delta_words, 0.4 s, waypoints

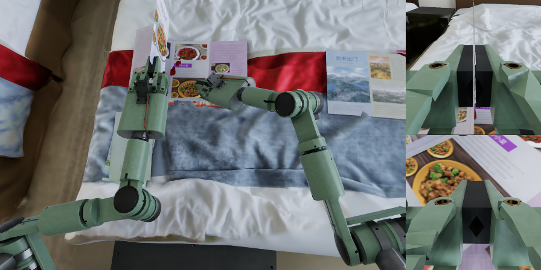R -47 716 373, -60 64 49, 64 1 77, 0. L -150 538 340, 5 17 98, 100 -4 -5, 2. Camera 734, -5 96 28, 100 6 0

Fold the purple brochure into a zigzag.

R right 1 down 2 near 1 tipright 1 L right 15 down 19 tipleft 1 close 2
